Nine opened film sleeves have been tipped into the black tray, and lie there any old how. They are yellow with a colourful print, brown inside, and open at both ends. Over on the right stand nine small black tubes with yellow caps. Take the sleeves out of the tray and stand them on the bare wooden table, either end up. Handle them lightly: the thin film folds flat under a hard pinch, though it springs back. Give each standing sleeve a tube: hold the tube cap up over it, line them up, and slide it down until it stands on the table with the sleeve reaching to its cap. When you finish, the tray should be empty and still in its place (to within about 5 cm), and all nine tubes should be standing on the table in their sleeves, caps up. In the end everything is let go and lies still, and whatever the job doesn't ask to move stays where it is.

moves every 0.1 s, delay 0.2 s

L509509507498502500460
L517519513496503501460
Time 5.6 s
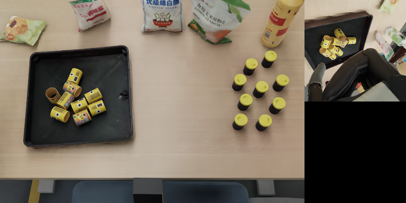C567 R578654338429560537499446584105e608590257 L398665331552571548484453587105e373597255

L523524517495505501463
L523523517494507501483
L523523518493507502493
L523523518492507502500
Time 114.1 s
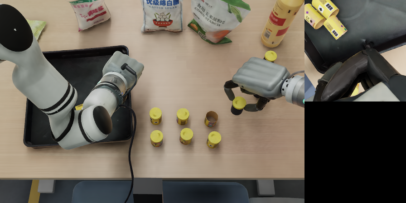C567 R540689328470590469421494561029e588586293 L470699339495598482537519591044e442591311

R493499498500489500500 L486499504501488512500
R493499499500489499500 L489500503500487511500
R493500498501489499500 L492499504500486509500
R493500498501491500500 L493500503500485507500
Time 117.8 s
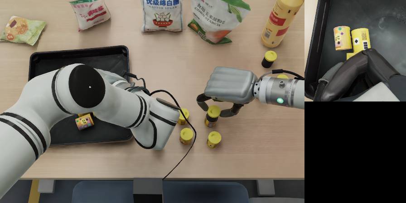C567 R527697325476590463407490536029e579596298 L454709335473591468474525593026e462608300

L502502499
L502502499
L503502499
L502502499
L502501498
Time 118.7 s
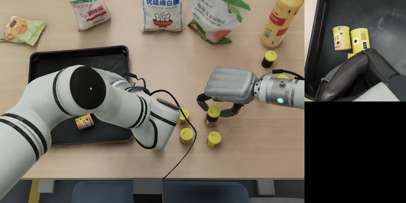C567 R527697325476590463407490536029e579596298 L454709335473591468475525593026e462609299

hold
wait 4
R499505500501500501500 L500490500
R499510500 L500481501
R500514498 L498473505
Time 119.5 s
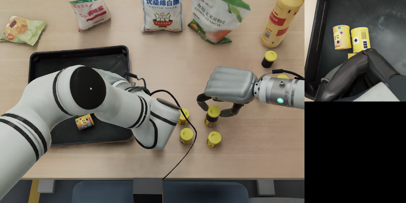C567 R527697326476590464407490536029e579597298 L455709334473591467475526593026e462608300

R500515499 L498470507
R500515499 L502471506503501496500
R500513498 L506473506505502492500
R501508499500500500527 L512479506506505489500
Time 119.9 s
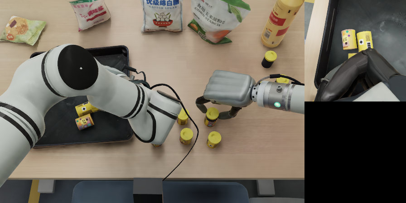C567 R526703326475590464407489536029e578603297 L456699334476592468476526593026e459599304

R501504499499500500527 L517485507507505486500
R501503499499500499515 L520493505506506484500
R500501499500500499505 L522498505506506484500
L521502503505506485500
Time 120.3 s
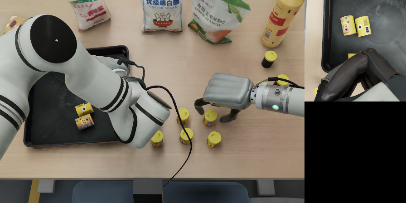C567 R526705326475590464407489536044e577606296 L464694336494597478487521597026e454592308

R501499501 L521503503504507485500
R505491504 L520505503504507484500
R508483505 L520506504504506484500
R518485510500504500500 L519507503503506484500
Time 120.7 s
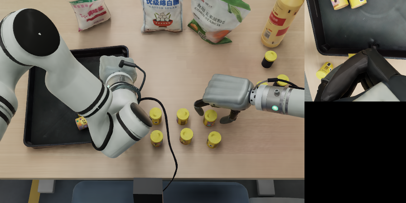C567 R527704325475590464407489536044e578605296 L473695337513598484499516599026e449592310

R526492514500507499500 L520507502502507484500
R532497516500508498500 L519508501501507484500
R531498516500508499500 L520508502501507484500
R531500516500509499500 L520508503501507485500
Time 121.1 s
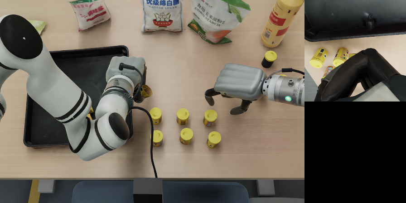C567 R535699331473590466410490543044e581602295 L485697339539591486513510599026e441597310

R531500515500509499500 L520508503500508485500
R527500513500509499500 L518508502499508484500
R524501512500509499500 L515508503499507484500
R520501510499509499500 L512508502499507485500
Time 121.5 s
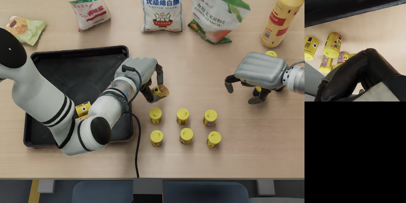C567 R546699337470590469416491553044e583602293 L494699340556581482524506597026e434602309

R517500510500509499500 L511508502499508486500
R513500507499509500500 L507507502499506491500
R512500505499509500500 L505507502500504495500
R510500504499509499500 L507505501500502498500
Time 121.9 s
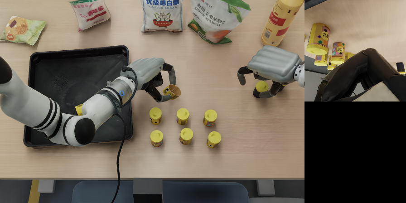C567 R553699342468590472422492563044e585602292 L500701341570566474534501594026e427610306

R510500504499510499500 L507505500
R506500502500506500500 L505501500
R505500502500505500500 L505500501
R506501502499506500500 L505501502
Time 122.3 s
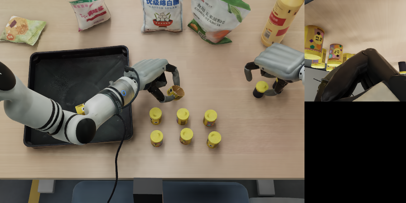C567 R557699344465590476431493572044e587600291 L503703341571564472536500593026e427613304

R506500503499506500500 L506501501
R507500503500504499500 L506501500
R506500502500503499500 L506501501
R506501502 L506501501
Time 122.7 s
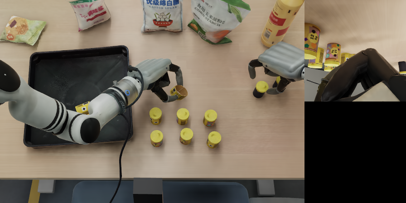C567 R559699345464590478436493576044e588599290 L505703341571564472536500593026e429613304

R503501500 L503500501
hold
R500501498
R500501498
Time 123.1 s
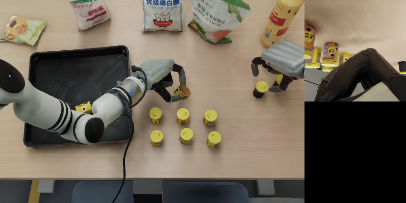C567 R560699346464591478437493577044e588599290 L507703342572564472536501593026e430614304

R500501498
hold
hold
hold
hold
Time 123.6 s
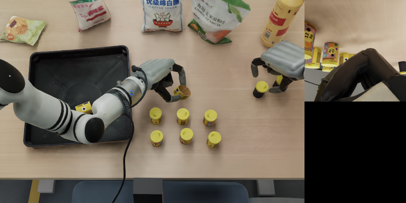C567 R560699346464591478437494577044e588600290 L507703342571564472536500593026e430614303

R501508500500501500500 L500507501
R501516500 L499514501
R499516499 L498517498
R499511499 L499515497
R500506499500500501474 L497510499
R499503499500500501474 L494507499
